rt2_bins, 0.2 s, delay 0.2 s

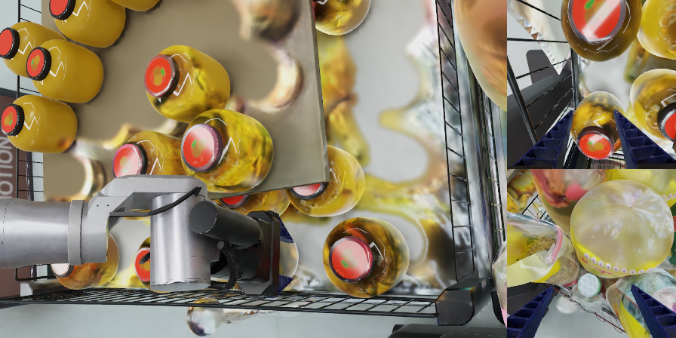R 248 -508 1103, 49 28 -82, 51 -86 1, 103. L 230 148 850, -18 11 -98, 98 1 -18, 57. Camera 272 -239 1547, 13 53 -84, -5 -84 -54

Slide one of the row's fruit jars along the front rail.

0 128 128 128 128 128 128 0 128 127 103 123 127 127 115
